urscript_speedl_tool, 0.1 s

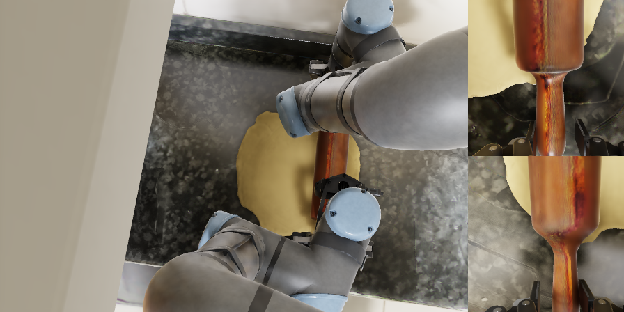R 206 1298 557, 0 100 0, -99 0 14, 41. L 165 1300 239, -1 100 0, 99 1 -13, 41. Camera 1336, 0 95 31, 100 0 0

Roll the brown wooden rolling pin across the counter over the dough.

speedl(in_tool([0.000, -0.044, 0.000, 0.00, 0.00, 0.00]), a=5) # right
rq_move(139) # right
speedl(in_tool([-0.001, 0.044, 0.002, 0.00, 0.00, 0.00]), a=5) # left
rq_move(138) # left
